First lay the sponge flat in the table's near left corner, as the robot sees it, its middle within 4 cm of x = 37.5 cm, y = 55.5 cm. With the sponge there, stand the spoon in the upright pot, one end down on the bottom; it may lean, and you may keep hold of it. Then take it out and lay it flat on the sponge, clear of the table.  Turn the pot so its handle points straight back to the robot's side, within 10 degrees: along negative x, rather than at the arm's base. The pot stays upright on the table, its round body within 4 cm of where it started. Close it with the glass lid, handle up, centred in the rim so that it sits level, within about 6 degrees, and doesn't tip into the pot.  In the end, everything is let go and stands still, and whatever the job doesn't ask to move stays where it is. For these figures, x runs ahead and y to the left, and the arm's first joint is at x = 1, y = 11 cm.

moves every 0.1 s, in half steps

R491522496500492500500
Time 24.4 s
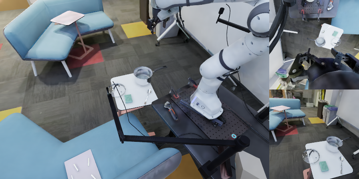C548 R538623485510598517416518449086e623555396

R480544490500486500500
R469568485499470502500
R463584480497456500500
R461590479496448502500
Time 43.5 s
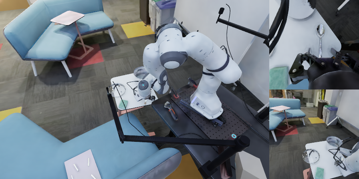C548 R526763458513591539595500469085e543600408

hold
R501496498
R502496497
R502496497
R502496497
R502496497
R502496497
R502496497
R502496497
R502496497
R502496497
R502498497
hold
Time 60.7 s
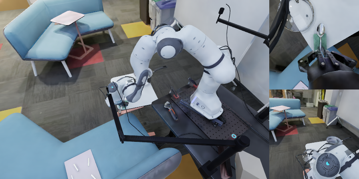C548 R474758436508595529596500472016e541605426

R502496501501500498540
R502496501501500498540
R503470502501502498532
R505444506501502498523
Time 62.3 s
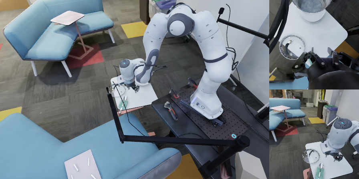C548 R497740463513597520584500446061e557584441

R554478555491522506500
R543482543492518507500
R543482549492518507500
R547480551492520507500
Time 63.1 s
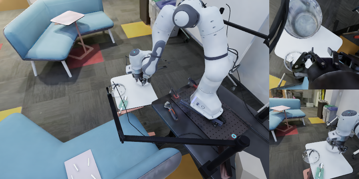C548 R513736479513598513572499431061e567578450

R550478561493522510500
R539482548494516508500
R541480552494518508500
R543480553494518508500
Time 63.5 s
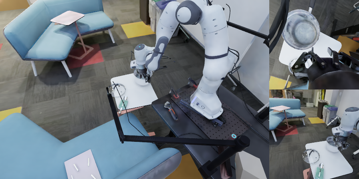C548 R521734488512599509565499424061e573575454

R548478560493522510500
R535482548496516509500
R538482550496518509500
R539480551496518509500
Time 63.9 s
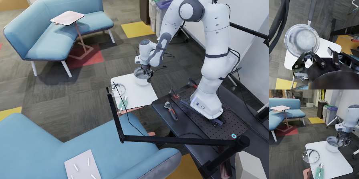C548 R528732496510599507558499419061e578574457

R544478559495520511500
R532482548496516509500
R535482553496518509500
R539482556496520509500
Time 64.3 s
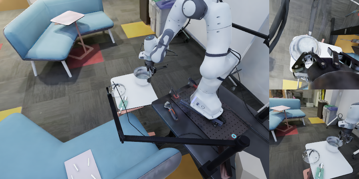C548 R536729504508600504550499414061e584572460

R546480563497522510500
R535484550499516509500
R537488554497516510500
R538494557497518510500
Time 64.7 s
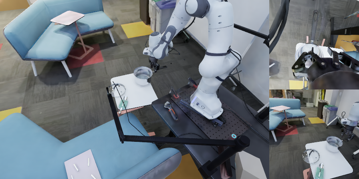C548 R543728512506600502542499409061e589572462

R543498566496522512500
R532500555499516509500
R522520551499514509500
R510536544499512509500
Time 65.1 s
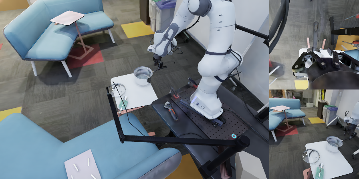C548 R551728519504600501534499406061e594572465

R503550540499512509500
R501556540499510509500
R501554540500508507500
R497550535500506507500
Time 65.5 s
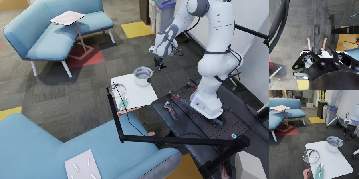C548 R554733522502600500530499405061e594575469

R492544531501504506500
R488538526
R488536523
R488534523
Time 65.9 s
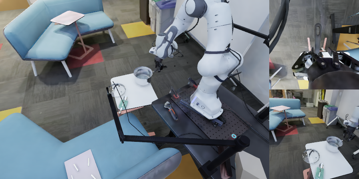C548 R554737522501600499529499404061e594578472

R491534523
R491532523
R491528523
R491522523
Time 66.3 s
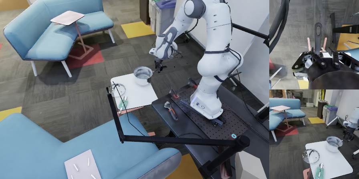C548 R553739522500600499529499404061e593580474

R491518523
R492516521
R492514521
R493514517
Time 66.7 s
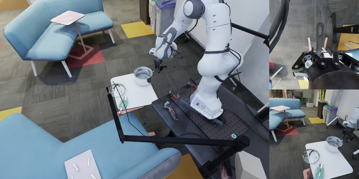C548 R553740524500600500529500404061e593581474

R493512510
R494508505
hold
hold
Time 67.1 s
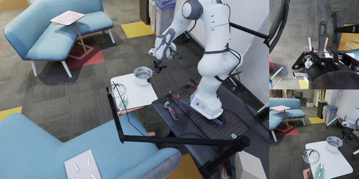C548 R552742525500600500529500404061e591583475

R503496500
R504496498
R504496498
R502496497
R502496497
R502496497
R502496497
R502496497
R502496497
R502496497
R502496497
R502496497
R502496497
R501496498
hold
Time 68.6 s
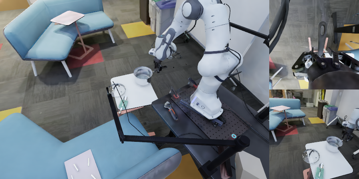C548 R552741525500600500529500404061e591582475

hold
hold
hold
hold
R500500500500500500460
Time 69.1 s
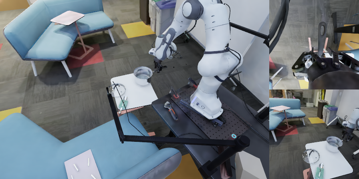C548 R553741525500600500529500404059e592582475

R498500499500500500460
R498500499500500500460
R498500499500500500460
R498500499500500500462
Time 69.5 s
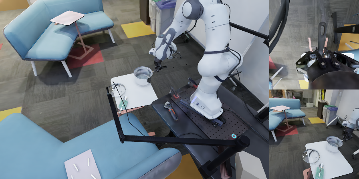C548 R553741525500600500529500404027e592582475

R498500499500500500471
R498502499500500500477
R498502499500500500477
R498502499500500500477
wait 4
R501502491500508500490
R503502482500514500490
R506502465500530500490
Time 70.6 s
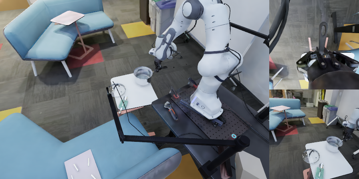C548 R553741524500600500526500403024e591582474

R509500450498542499490
R508500439498550499490
R505500432500554497490
R503500428500556497490
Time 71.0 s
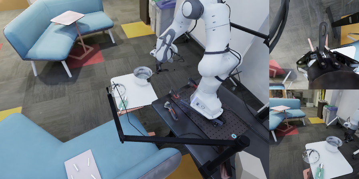C548 R553741517499600499504499400024e590580472

R501500427500558497490
R497500429500558497490
R495500432501556498490
R491500434502556497490
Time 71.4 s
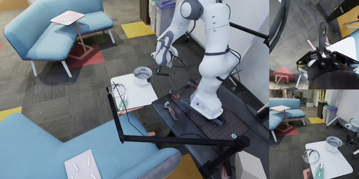C548 R552741508499600499480499402024e586578468

R487500436502556497490
R480500439500556497490
R475500440500556497490
R471500444501556498490
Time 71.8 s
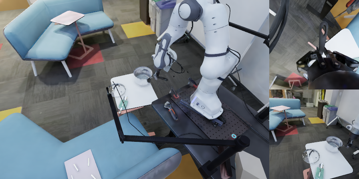C548 R549741498499600499451499413024e581576462

R467500446501558498490
R464500451501558498490
R462500457501554498490
R500500500500500500490
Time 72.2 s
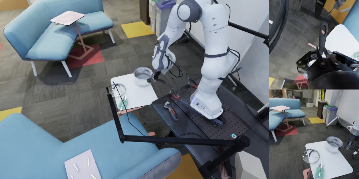C548 R546741493499600499438499421024e578576459

R500500500500500500490
R507500508500492500490
R506500509
R506500509
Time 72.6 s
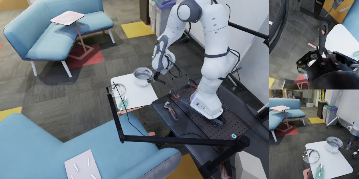C548 R546741493499600499438498421024e577576459

R504500508
R502498504500500500490
R500498500501506498490
R490496490501516498490
R481496481502528497490
R471496472502538497490
R466496468502540497490
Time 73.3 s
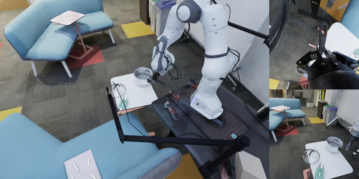C548 R544741490500600499430499428024e576576457

R469496475503534500490
R471496482503530500490
R475496490503528500490
R476496492503526500490
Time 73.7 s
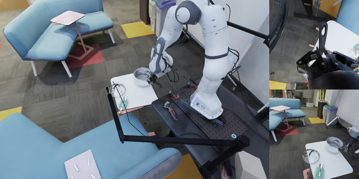C548 R540741486500600499422499438024e573576454

R478496496503526500490
R480496500503522500490
R479498502503522500490
R478498503503522500490
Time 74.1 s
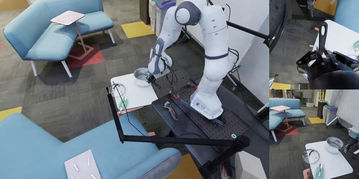C548 R538741484500600499417499444024e571576452

R479500505503520500490
R482500507503516500490
R486500509503512500490
R488500513503510500490
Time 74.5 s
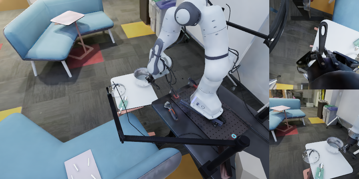C548 R537741483500600499415499447024e571576451

R489500515503508500490
R489500515503508500490
R489500515503508500490
R489500512501506498490
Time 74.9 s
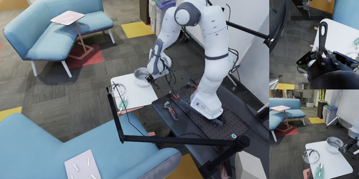C548 R537741484500600500414500449024e570576450

R491502509
R495502504
hold
hold
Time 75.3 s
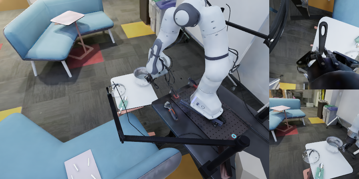C548 R536741485500600501413500451024e569576450

R502502497
R502502497
R502502497
R502502497
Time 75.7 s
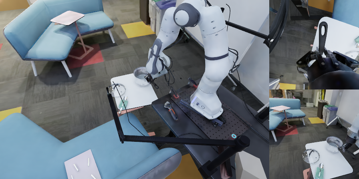C548 R536741485500600500413500451024e569576450

R502502497
R502502497
R502502497
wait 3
R500500497499500502537
R500498497499500502537
R501498498499500502537
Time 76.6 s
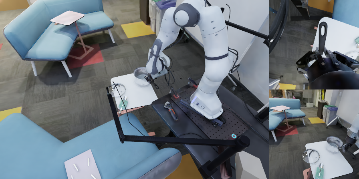C548 R536741485501600500413500451031e569576450

R501498498500500500534
R500468500502500501525
R499440502502502501516
R473428500502512501508
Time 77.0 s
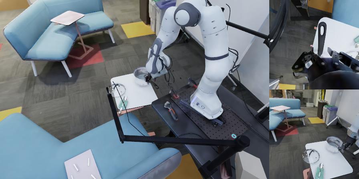C548 R536740485500600500413500451061e570576450

R448420497502524501500
R434428492502528501500
R417452489500534500500
R409474493500540500500
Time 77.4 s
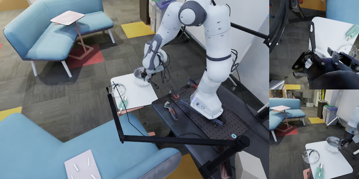C548 R526730484500600499407499462061e571571442

R414490499501540498500
R410504504501542498500
R406516506502542497500
R411522507504540498500
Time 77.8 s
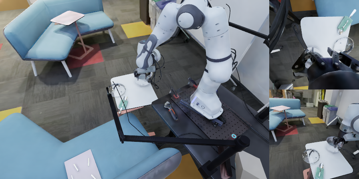C548 R513729483499600498402499480061e567573439

R405526508504540498500
R404526506504542498500
R408524507501540498500
R402524508501542498500
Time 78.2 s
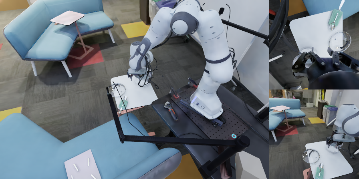C548 R501731482499600498400499499061e560578436

R400524508504544498500
R406524510504540498500
R402526508504540498500
R398526507504542498500
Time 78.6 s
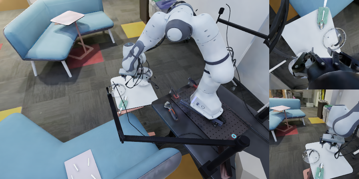C548 R488733482499600498402500518061e554585435

R404526509504540498500
R400528508504540498500
R398532507504542498500
R405534508504540498500
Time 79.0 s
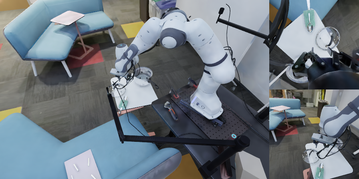C548 R475735482499600498407500537061e548593433

R411542507504538498500
R421548507504534498500
R430550508504530498500
R438546507504526498500
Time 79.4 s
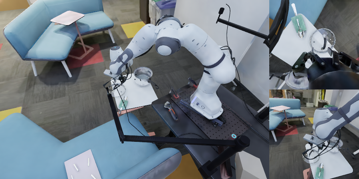C548 R465741481500600498414501551061e543602433

R450536508506522499500
R464534506504516501500
R475530504504510501500
R483528503503506500500
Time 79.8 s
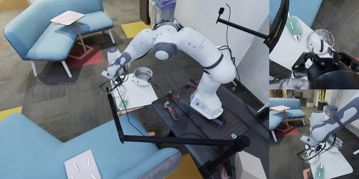C548 R461745482500600498417501556061e541608433

R486526502504506498500
R486524502503506500500
R488524503503506500500
R488524503
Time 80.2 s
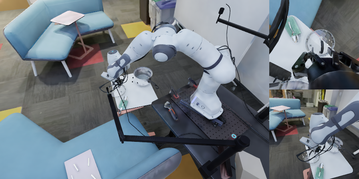C548 R461748482500600498417501556061e540611433

R489518502
R490512503
R490508503
R490504503
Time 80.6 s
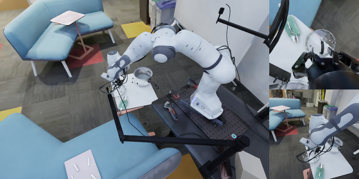C548 R460749482500600498418501557061e540612433

R490504503
R490504503
R493504502
R496504502
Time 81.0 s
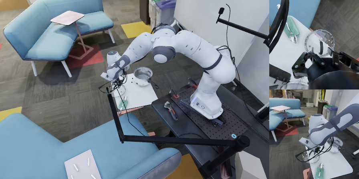C548 R459750482500600499418500558061e540613433

hold
hold
hold
hold
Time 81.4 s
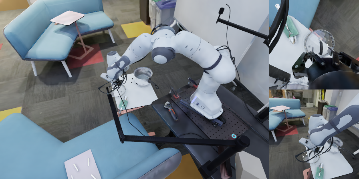C548 R459750482500600499419500558061e539614433

hold
hold
hold
hold
R501500498500500500460
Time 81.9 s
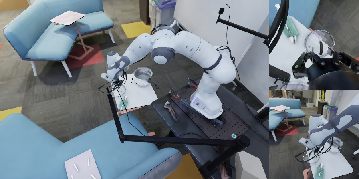C548 R459750482500600500419500558059e539614432

R501500498500500500460
R501500498500500500460
R501500498500500500460
R501500498500500500462
